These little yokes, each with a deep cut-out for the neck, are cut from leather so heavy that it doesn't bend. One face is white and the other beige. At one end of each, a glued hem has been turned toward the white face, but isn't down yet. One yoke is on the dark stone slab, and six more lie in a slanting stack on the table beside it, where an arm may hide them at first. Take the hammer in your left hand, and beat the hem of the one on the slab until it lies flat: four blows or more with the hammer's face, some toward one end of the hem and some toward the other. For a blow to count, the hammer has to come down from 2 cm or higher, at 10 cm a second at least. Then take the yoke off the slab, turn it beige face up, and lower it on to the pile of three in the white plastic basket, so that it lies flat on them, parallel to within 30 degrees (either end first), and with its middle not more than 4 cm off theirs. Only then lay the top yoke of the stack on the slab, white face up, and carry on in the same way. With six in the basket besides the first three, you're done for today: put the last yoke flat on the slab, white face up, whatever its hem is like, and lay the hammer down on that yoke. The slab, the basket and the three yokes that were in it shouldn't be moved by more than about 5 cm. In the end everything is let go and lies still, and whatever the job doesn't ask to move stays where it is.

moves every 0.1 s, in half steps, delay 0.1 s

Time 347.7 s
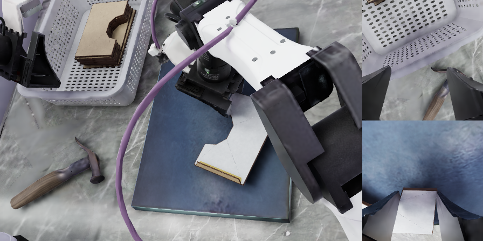C557 R473661349474596511548504588050 L388637365540585534579486441076

R491502516508514498490 L510508422504528491500
R495508521509514500490 L509522399500530491500
R495506521509512500490 L510512417501524490500
R498508517508508498490 L510510415501524490500
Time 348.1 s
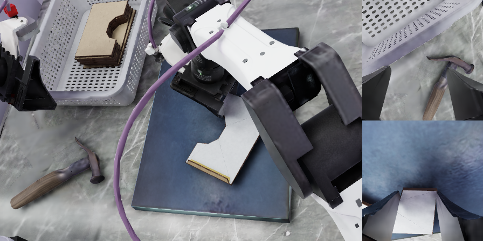C557 R471664350474596512552504585050 L386640355544585530573486434076

R500504513508506498490 L510514410500526488500
R500500513508504498490 L510524392496528489500
R502496512508504498490 L512518409496524489500
R500492513510504497490 L516524412496528489500
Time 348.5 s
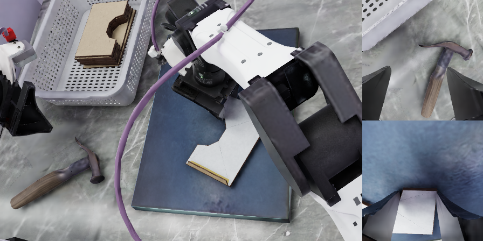C557 R471666350474596512553504585050 L384644345547584527568485428076

R502494512508504498490 L517536411495530487500
R501496511507504496490 L518542408492530486500
R501496511508504498490 L520556419492530486500
R501496511508504498490 L524560439497530486500
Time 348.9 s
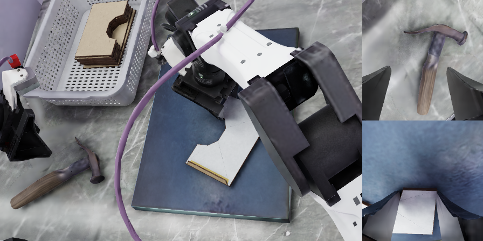C557 R471666350474596512553504584050 L383650336551584519559482421076

R501496511508502498490 L526560452497528486500
R501496511508502498490 L525558466500522487500
R501496511508502498490 L522552477500516488500
R501496511508502498490 L523546479500512488500
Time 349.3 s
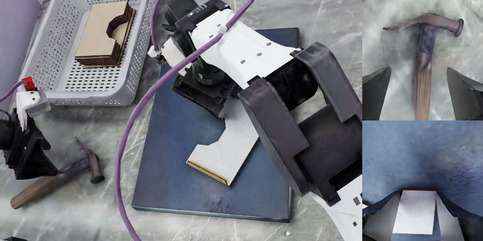C557 R471666350475596513554503584050 L384660331554583512550480416076

R501494511506502499490 L522538481500508488500
R503494510 L523528483500506488500
R501494511 L522524481499504489500
R500494509 L523520479498504488500
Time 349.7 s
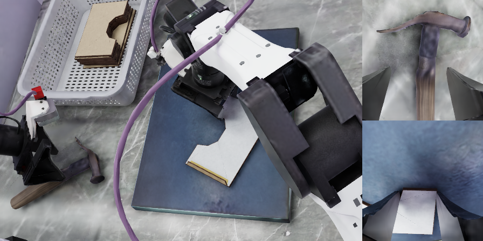C557 R471666350475596514554502584050 L384665331554583512548481414076

R500494509 L523520476496504489500
R500494509 L525520475496504489500
R499494507 L524520473496502489500
R498494508 L523516476496502489500
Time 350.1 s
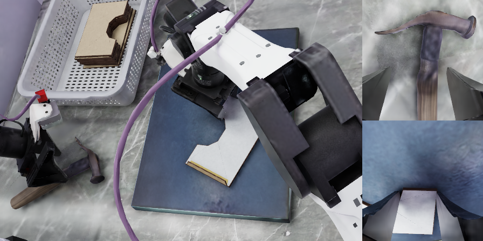C557 R471666350475596514554502584050 L385667331554583512548482414076

R497494506 L523512476496502489500
R497494506 L523506476493502488500
R497494506 L523504476493502488500
R498494505 L524504473493502488500
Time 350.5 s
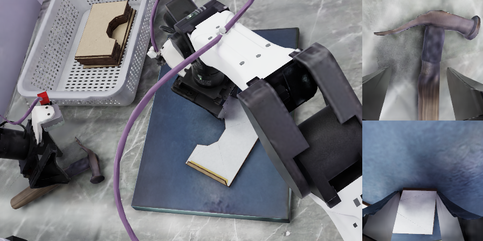C557 R470666352475595515554501584050 L385669331554583513548482414076

R503496496 L524502473493502488500
R503496496 L522500477494502489500
R500498496 L515498485496502493500
R501496497 L510496490
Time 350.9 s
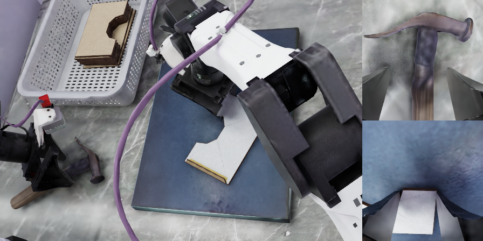C557 R470666352475595516554501584050 L387669329558581512547479414076

R501496497 L504496491
R503496496 L502498492
R503498496 L501498493
R501498497 L500498496
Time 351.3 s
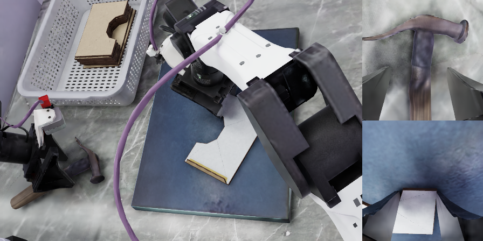C557 R470666352475595516554501584050 L387669329559580511546478414076

R501498497 L498498496
R501498497
R501498497
R501498497 L497500504
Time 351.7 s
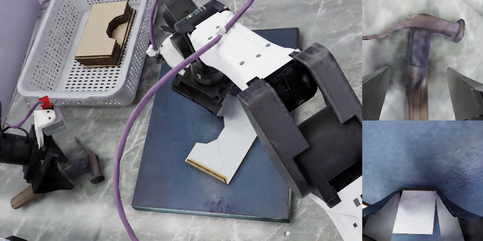C557 R470666352475595516554501584050 L387669328559580510546477414076

R501498497 L497500504
R501498497 L497500504
R503498496 L497500504
R503498496
R503498496 L497500504
R501498497499500498523 L498506501503502501460
R501498497499500498523 L502512499503502501460
R502498499499500498522 L502514499501502502460
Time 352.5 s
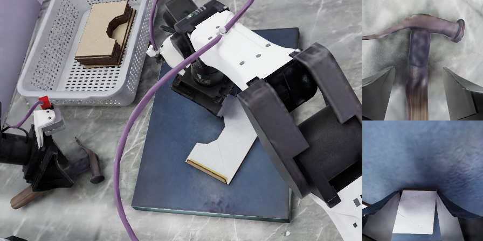C557 R471666351476596515554500584070 L388669327559580510546477414037

L502516499501502502462
R499480503 L499510503501502502466
R496462502 L500510500500502500470
R509436500 L500510500500502500470
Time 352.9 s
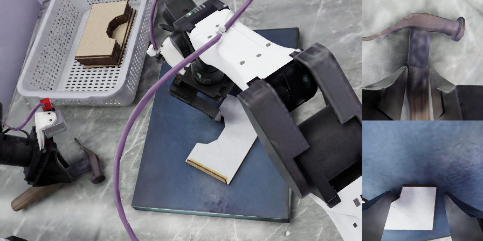C557 R471664352476596515554500584072 L388670327559580510546477414030

R523422492 L500510500501502502470
R526436486 L500510500
R550442479 L500496500
R570452478 L500482500500500500490
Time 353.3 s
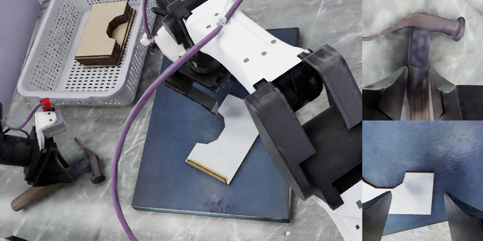C557 R473655351476596515554500584072 L388670327559580510546477414030

R582460476 L501472502
R591476466 L501448502501496502490
R587486464 L503424505501492502490
R587496459495496503500 L503404510503490501490
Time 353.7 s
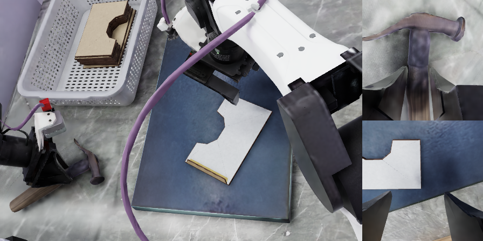C557 R487648348478596518556498583072 L387667326558581510547477414030

R561500469496496505500 L506418511502490499490
R559498470497496506500 L523428504496488497490
R560498472497494506500 L538436498494484497490
R571498463496494505500 L550430500494480497490
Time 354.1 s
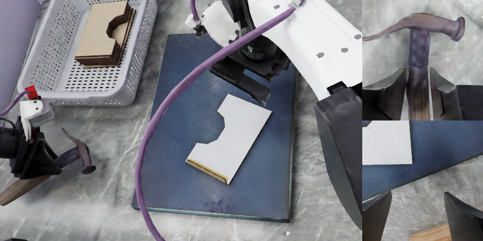C557 R498646345478596517555498583072 L389658327557581513550479416030

R560498472497496506500 L538436507498480496490
R561498469496496505500 L551446513499478498490
R561500465494494506500 L565458515496476497490
R573502458492494507500 L584462520499476498490
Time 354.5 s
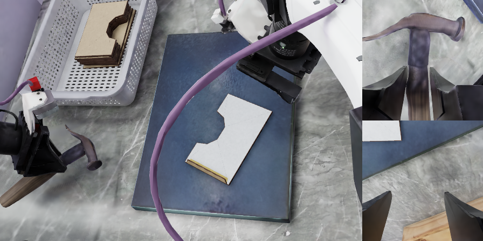C557 R509643343478596519556497583072 L397652326555582514555477420030

R560504463492496507500 L566466525504476498490
R559500461494494506500 L565468531505472497490
R556502460494492506500 L570472532505470497490
R568502454492492507500 L586472533506470499490
